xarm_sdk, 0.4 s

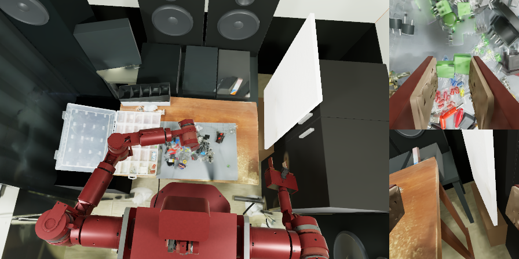R 336 -413 108, 93 0 -37, -12 -94 -32, 74. L 426 22 66, 3 -3 -100, -86 -50 -1, 21. Camera 69 -12 1311, 32 1 -95, 7 -100 1
right.set_servo_cartesian([336.2, -412.9, 108.2, -139.1, -60.8, -44.6])
right.set_gripper_position(850)
left.set_servo_cartesian([425.6, 21.7, 66.0, -179.5, -2.1, -59.8])
left.set_gripper_position(243)

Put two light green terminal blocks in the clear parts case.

right.set_servo_cartesian([336.2, -412.9, 108.2, -139.2, -60.7, -44.4])
left.set_servo_cartesian([417.0, 140.3, 82.1, -179.7, -0.6, -81.3])
left.set_gripper_position(0)
